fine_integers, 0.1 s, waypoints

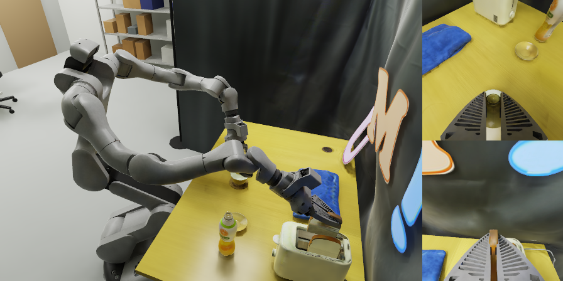R 708 -448 250, 81 -23 -53, -27 -96 1, 9. L 459 -21 125, 21 -45 -87, -91 -42 0, 29. Base. Camera 309 -1022 954, 0 83 -56, 100 0 0
70770,-44824,25016,26119,-3597,14366,904,45869,-2149,12460,23559,-15122,6225,2886,0,0,0

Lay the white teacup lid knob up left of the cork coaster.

70475,-43285,27386,26070,-3530,14514,1010,45711,-2184,12504,23437,-15101,6236,1896,-37,60,-11
